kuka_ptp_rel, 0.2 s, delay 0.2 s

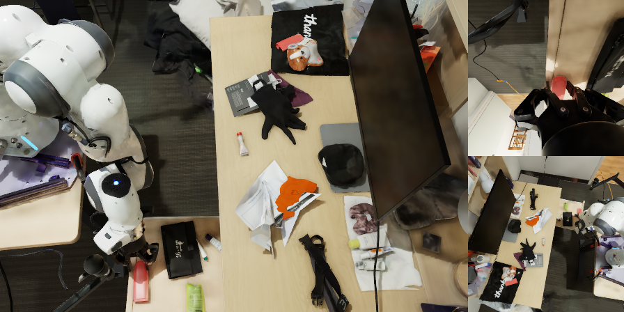R joints -27 53 -14 -134 24 201 35, 281 -412 -49, -3 -39 -92, 100 -4 -2, 47. Camera 524 -660 1140, 6 44 -90, 99 -10 1

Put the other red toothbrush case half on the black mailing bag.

PTP_REL {A1 0.07, A2 -0.06, A3 -0.07, A4 -0.11, A5 -0.14, A6 0.05, A7 0.18}
GRIP(42.9)
